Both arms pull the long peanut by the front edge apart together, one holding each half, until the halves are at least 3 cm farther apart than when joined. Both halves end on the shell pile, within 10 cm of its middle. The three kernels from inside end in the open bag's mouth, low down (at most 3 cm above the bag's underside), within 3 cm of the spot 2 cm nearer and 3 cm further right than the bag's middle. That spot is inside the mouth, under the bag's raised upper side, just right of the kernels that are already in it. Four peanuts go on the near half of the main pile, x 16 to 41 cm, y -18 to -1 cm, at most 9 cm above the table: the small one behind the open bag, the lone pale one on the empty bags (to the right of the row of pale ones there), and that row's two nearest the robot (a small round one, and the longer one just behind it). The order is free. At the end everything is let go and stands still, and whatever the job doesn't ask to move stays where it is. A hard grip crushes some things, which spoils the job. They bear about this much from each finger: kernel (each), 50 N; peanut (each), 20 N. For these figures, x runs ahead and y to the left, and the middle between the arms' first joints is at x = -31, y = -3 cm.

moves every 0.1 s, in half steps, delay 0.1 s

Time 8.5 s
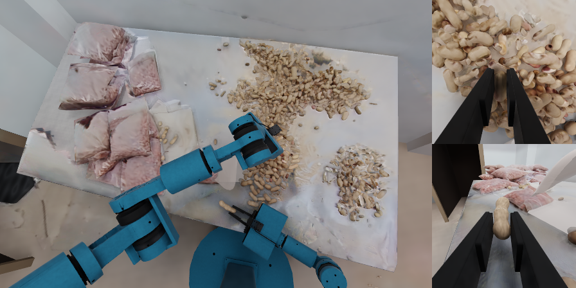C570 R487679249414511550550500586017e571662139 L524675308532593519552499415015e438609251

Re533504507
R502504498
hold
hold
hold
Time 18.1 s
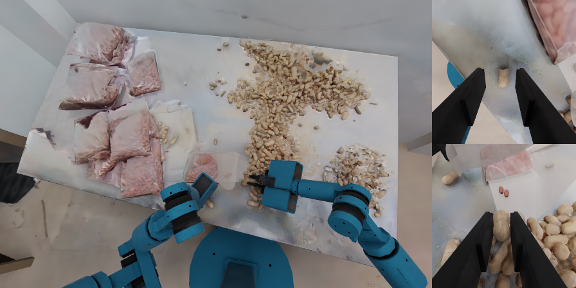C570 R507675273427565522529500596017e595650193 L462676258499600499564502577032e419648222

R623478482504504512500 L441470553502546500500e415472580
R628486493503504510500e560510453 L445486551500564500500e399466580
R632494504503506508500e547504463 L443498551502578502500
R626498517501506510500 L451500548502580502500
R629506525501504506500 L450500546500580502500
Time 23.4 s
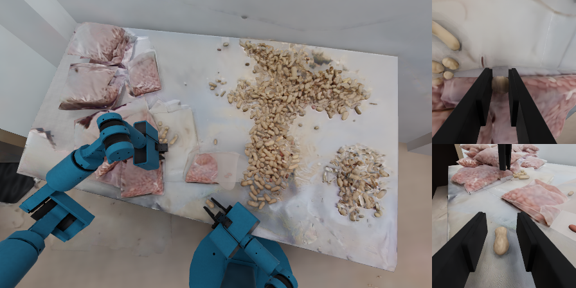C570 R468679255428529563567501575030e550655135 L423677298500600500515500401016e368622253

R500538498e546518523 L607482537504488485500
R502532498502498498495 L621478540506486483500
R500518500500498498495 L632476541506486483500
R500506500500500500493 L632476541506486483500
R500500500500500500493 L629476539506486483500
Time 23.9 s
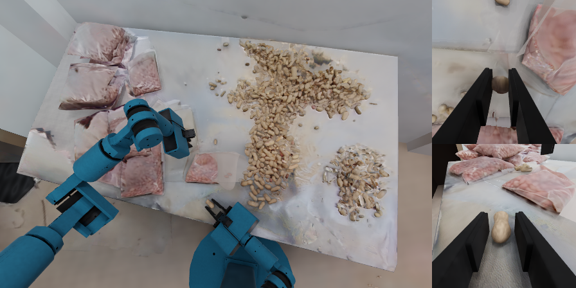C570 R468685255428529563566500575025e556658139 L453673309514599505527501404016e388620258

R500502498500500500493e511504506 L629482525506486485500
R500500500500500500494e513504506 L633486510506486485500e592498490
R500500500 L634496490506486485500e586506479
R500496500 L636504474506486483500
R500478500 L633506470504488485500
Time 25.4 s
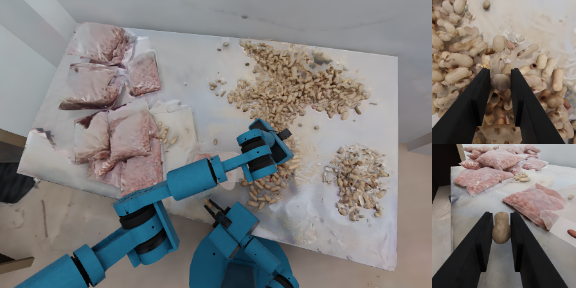C570 R468676254428529562565501576017e554657138 L533677306538589524552500415023e439611249

hold
hold
hold
R514500500502496502500 L495488497
R527500502503494504500 L487476496
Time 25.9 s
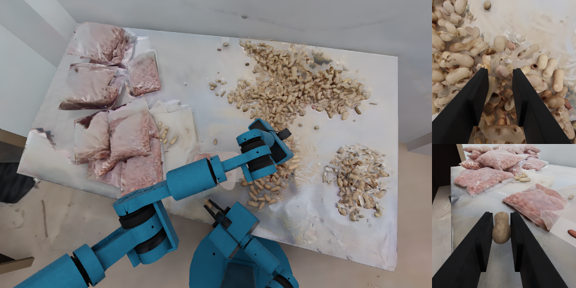C570 R468676254427529562565501576017e557657139 L533676306539589524552500415025e438612250

R555504506505488507500 L461466498496496503500
R578504507510484511500 L437460501495494505500
R593508510511482508500e684506580 L411472515493488507500
R595506510509480509500 L388486525490482512500
R581510530505484507500 L379492528488482512500e444510517
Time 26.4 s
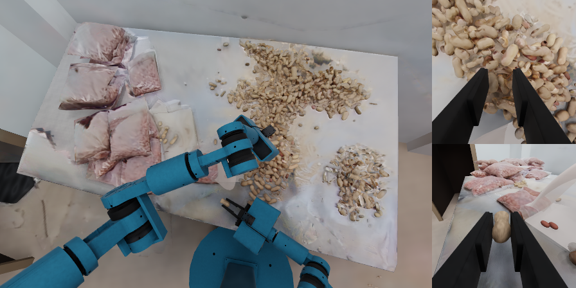C570 R485676255417517553554502584017e590661153 L516670306532592521559498419025e428614254

R555516540502490502500 L377494529488480512500e444510517
R542510536504494497500e513492520 L430498517493488507500
R514506540501494494500e461522482 L430496519493490507500
R496498557492502499500e482490543 L392494524489484510500
R488506542492498487500 L379496526489480510500
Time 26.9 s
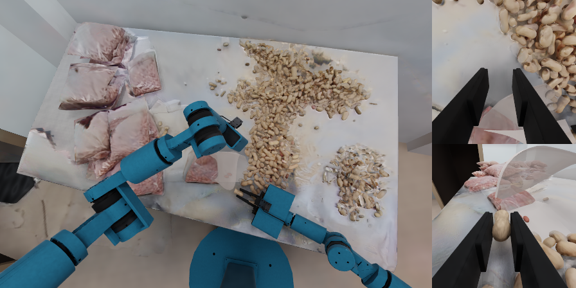C570 R494678265413516547548501588017e611653175 L489668311520597515570497428025e415615258

R487506518496498484500 L433500514493488507500
R483510521492500477500e428532476 L429502513493490507500
R478512517486494474500e426520503 L394506508489486510500
R476504514488486474500 L380510508489482510500
R488500512488480474500 L382514506491484509500
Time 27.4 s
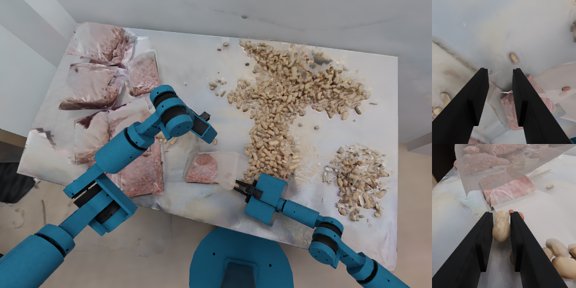C570 R490681271417539540544501590017e601653182 L462669315510599509580498439025e402614261

R494498511492478475500e478468570 L381514504491484509500
R497496509492482473500e466476556 L389518503489484510500
R497494505490486473500 L397522501491486509500
R499492504493492479500 L430528502495492507500
R503494506495498482500e466494517 L460532502496496503500
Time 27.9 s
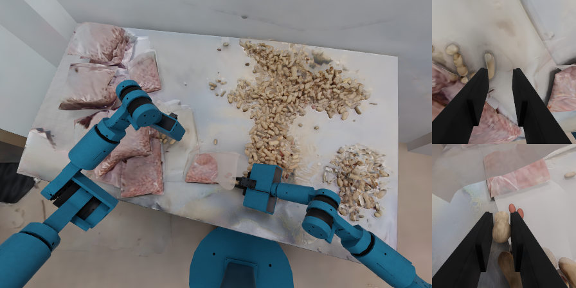C570 R490681273425562522529501596017e596645199 L433673316500600501587500451025e387616261

R500496502499500490500e465508495 L484522498
R498496500 L498514498
L500506500
hold
hold
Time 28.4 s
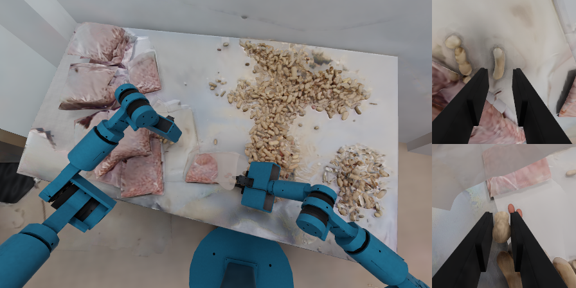C570 R489681273429567521528500596017e591645200 L430677316500600500588500452025e384617260

hold
R510494497 L500510502
R521490493 L498520502500504500500
R543482490 L498532500
R562476485e515522463 L498542500500504502500
R585474485501502504500e522532444 L498534500
R597472483501504510500 L500522498
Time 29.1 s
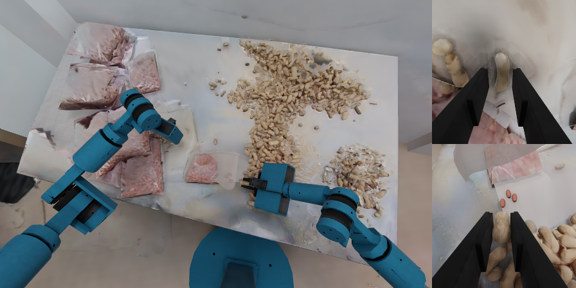C570 R501676271429567521528500596017e597647195 L429684317499600500587501450025e384619259

R615478485504506512500 L500512498500500500495
R625480485504506512500e563516436 L500504500500500500495
R630488491503504510500e552512442 L500500500500500500493
R627494495501504510500 L500500500500500500493
R630502505501506508500 L500500500500500500493
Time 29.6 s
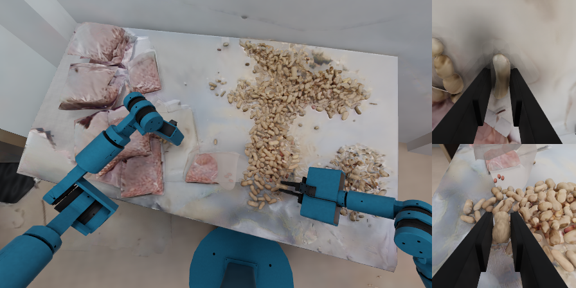C570 R532670267422558526531500595017e612651181 L429687317499600500587501450018e384620258

R630506507503504506500 L500500500500500500493
R633508508503504506500e539494474 L500492500500500500495
R631508509501504508500e528494482 L500484500
R618510506501504508500 L500470502
R608514504501504504500 L500458500
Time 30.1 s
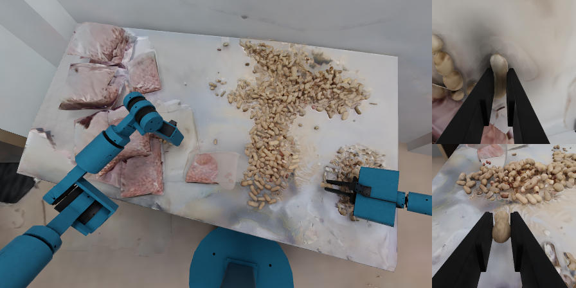C570 R567673268419552529533500594017e626649173 L429685316499600499586501449012e384620258

R587520499 L502462502
R568524498 L502474502
R546520497 L500486500
R534516497e500502500 L500496500
R520510497500500502513e494504501
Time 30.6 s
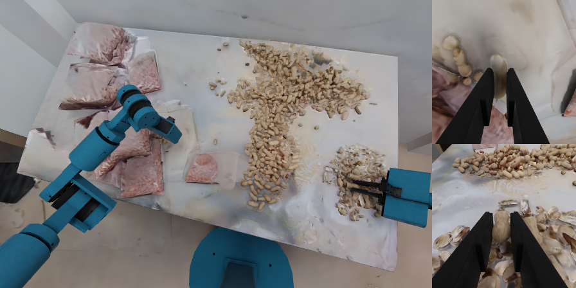C570 R586678268419551530535500594017e633646172 L430678316499600499586501449012e384617260

R506502501500500502513
R502500500500500500505
hold
hold
hold
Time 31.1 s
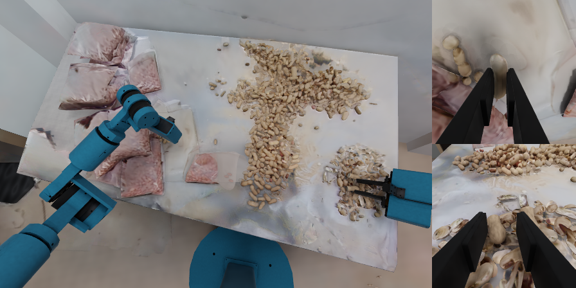C570 R588678268419550530535500594030e632646172 L430678316499600499586501449012e385617260

hold
R493488497 L520496501502504498500
R489476494 L538490500505508495500
R500456486 L574482497509514491500
R511440478 L607478496512518486500
R542438471500500500540 L623474496514520486500
R568440468500500500540 L626472493514522486500
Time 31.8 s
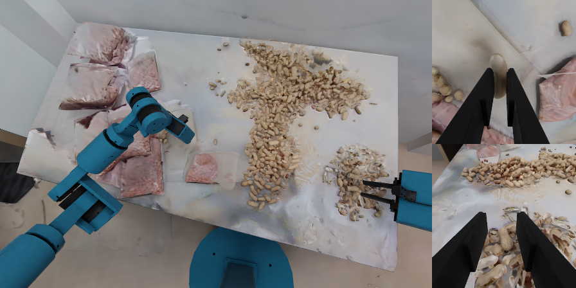C570 R589667264418550530534501594036e635645170 L448674316508599507580498440012e391618260

R565452472502502498529 L628476493516522485500
R552462480502502498513e521488491 L629480495516520485500
R530480487e506496499 L629492495512520486500
R512490498 L629502497512520488500
R504498499 L631508496512518488500
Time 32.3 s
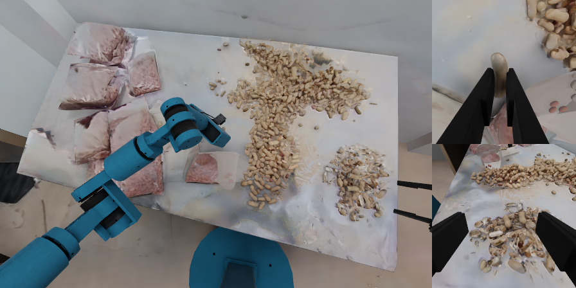C570 R601657258419550530535500594071e642641167 L483670315524596518566497425011e408617258

L633510496510518488500
L623512498511516490500
L617512497511514490500
L595518498507510493500
L573522499503506495500
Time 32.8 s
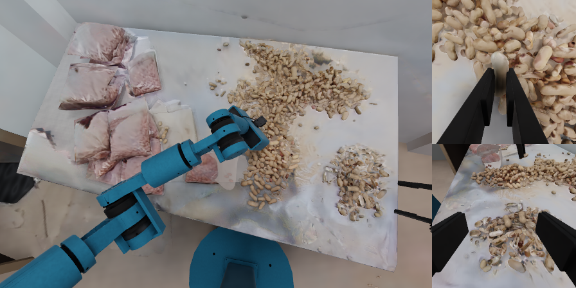C570 R601657258419550530535500594071e642641167 L516674315536590523555499416011e427613254

L551518500
L533518501
L516512502500500500511
L508502499500500500511
L502500500500500500505
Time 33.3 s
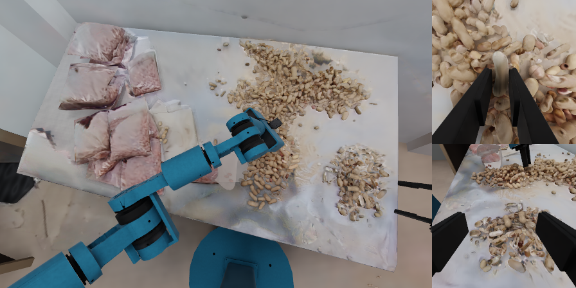C570 R601657258419550530535500594071e642641167 L527678315538589523553500415019e438608252

hold
hold
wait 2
L493488497
L487476494
L460470492497502507500
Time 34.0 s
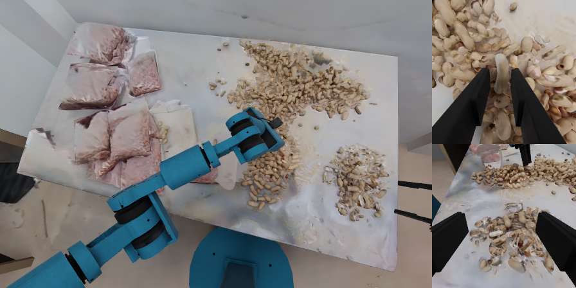C570 R601657258419550530535500594071e642641167 L527675315539589524553500415022e436608253

L436466491494502511500
L408482496491502518500
L389500499487504524500
L383506499487506524500
L379510500486506526500
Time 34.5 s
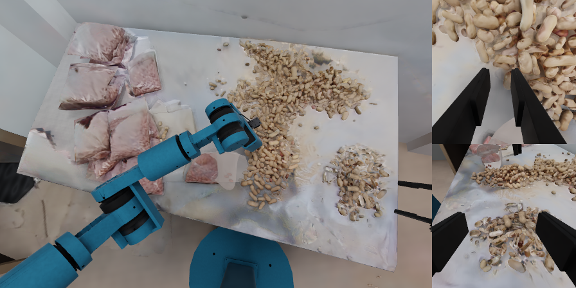C570 R601657258419550530535500594071e642641167 L504672312524596514550500413022e426608258

L377512500486504528500
L383510499486504526500
L407522500489502520500
L434530502492502515500
L464528499495502509500
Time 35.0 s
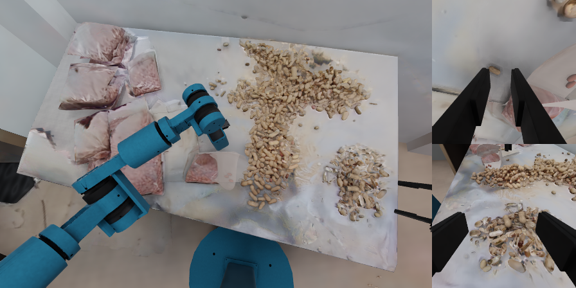C570 R601657258419550530535500594071e642641167 L475676312502600501546500411022e417605262

L490522500
L498512500
hold
hold
hold
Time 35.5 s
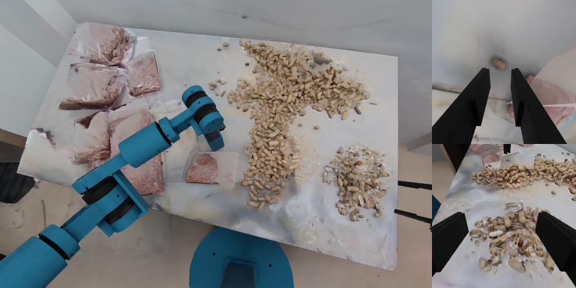C570 R601657258419550530535500594071e642641167 L472679312500600500546500411022e417606262

L500502500500488500500
L500502500500474500500
L500504502500452500500
L502508502500434500500
L502510502500428500500
L502508502500424500500
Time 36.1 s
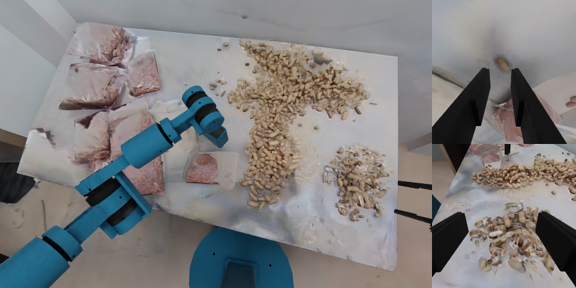C570 R601657258419550530535500594071e642641167 L471680313499600500579501439022e418607261

L502510502500428498500
L502516502500432498500
L502526500500454500500
L502536500500474500500
L500532500498486500500e500496502
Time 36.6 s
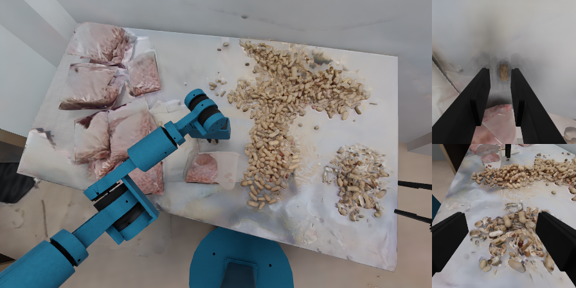C570 R601657258419550530535500594071e642641167 L471685314499600500600501493022e421610259

L500524498e497492507
L496514499500500502495
L498504500500500500495
L500500500500500500493
L500500500500500500493
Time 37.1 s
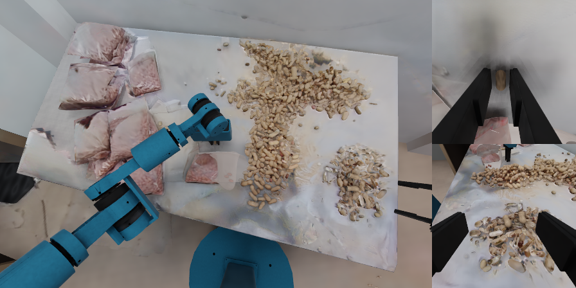C570 R601657258419550530535500594071e642641167 L472689313499600500600501497018e421610259

L500500500500500500494
L502500500500500500495
L502492500500500500495
L500484500
L500468502
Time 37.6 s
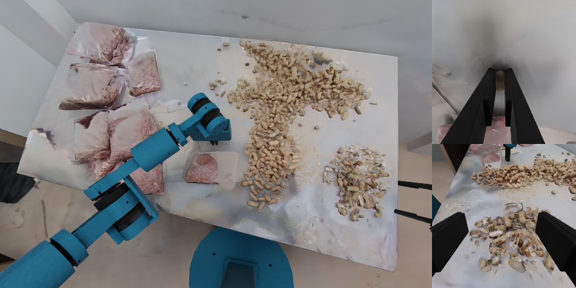C570 R601657258419550530535500594071e642641167 L472689313499600500600501497008e421609259

L500456502e484482515
L500462502e484484515
L496474503
L500488500
hold
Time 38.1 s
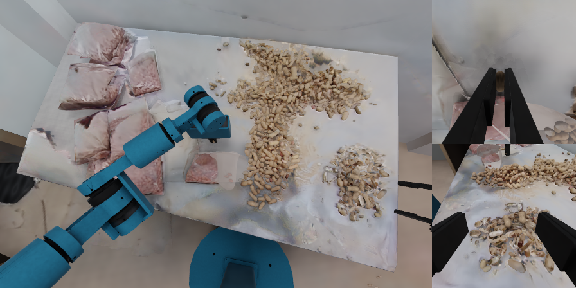C570 R601657258419550530535500594071e642641167 L472681313499600499600501496008e419607261

hold
hold
L519496493504512497500
L539492488509524495500
L575484477517544491500
L606480464522562487500
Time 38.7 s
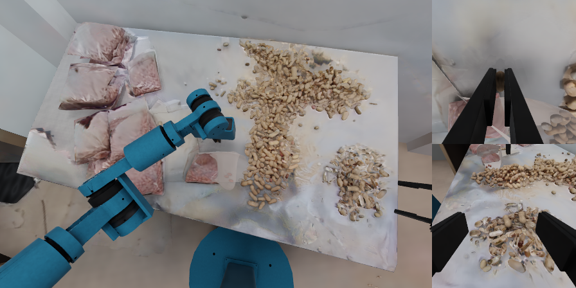C570 R601657258419550530535500594071e642641167 L478678312503600505598498482008e420608260

L619478458524570484500
L627478455524572486500e536528470
L621480458524566486500e544526467
L619484458522562485500
L595498474515544492500
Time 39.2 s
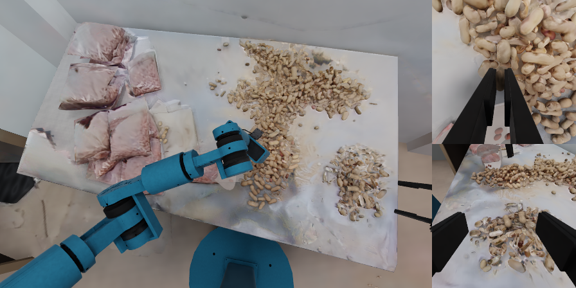C570 R601657258419550530535500594071e642641167 L512672301525595519566498425008e427614254

L571514487508524497500
L548518495504510497500e546504473
L532520499e540506472
L521516495498500500510
L508506499500500500510
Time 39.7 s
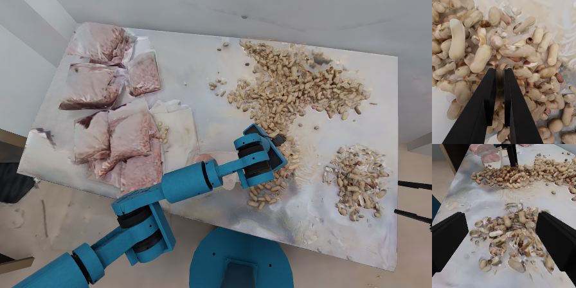C570 R601657258419550530535500594071e642641167 L526676299531593520553501415011e436614249

hold
hold
hold
hold
L496488499
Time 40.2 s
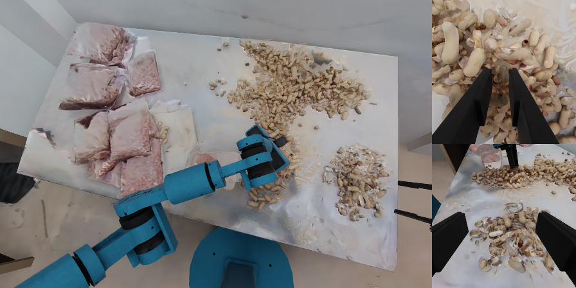C570 R601657258419550530535500594071e642641167 L528676298532593520552500415017e437614249

L489478496
L473460494
L458446492
L441446497500500500540
L429448501500500500540
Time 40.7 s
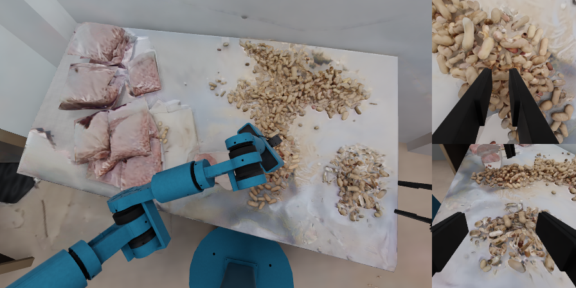C570 R601657258419550530535500594071e642641167 L520667297531593519552500415024e430616251

L430452504500500500540e449516512
L428458507500500500527e453514509
L450470501500500498511
L466480503
L484492502
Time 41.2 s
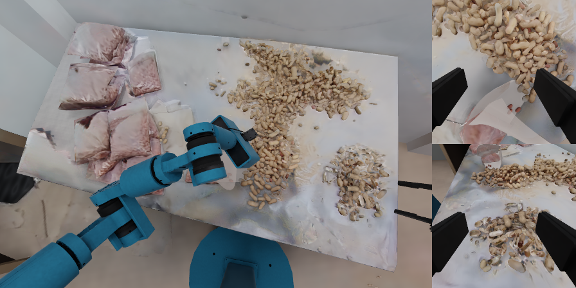C570 R601657258419550530535500594071e642641167 L503656298531593520553500415072e418618255

hold
hold
hold
hold
hold
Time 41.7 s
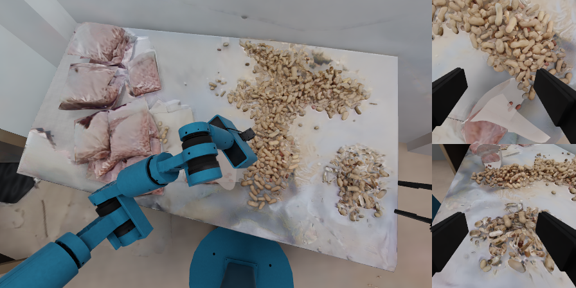C570 R601657258419550530535500594071e642641167 L502655297532593519552500415072e417618255

hold
hold
hold
hold
hold
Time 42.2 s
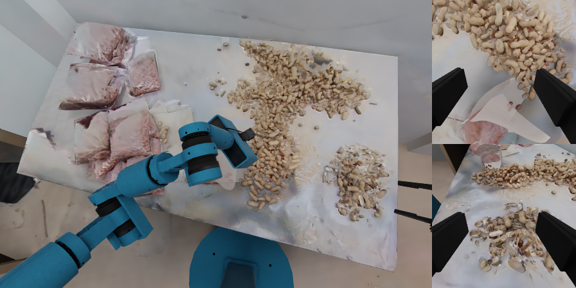C570 R601657258419550530535500594071e642641167 L502655297532593519552500415072e417618255

hold
hold
hold
hold
hold
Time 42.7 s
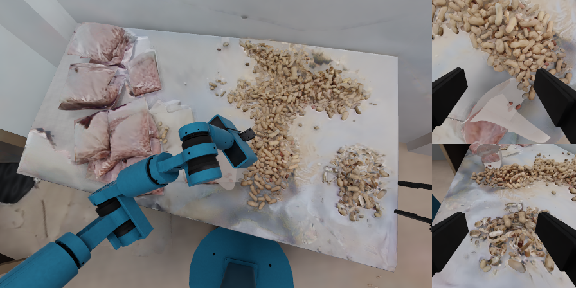C570 R601657258419550530535500594071e642641167 L502655297532593519552500415072e417618255

done
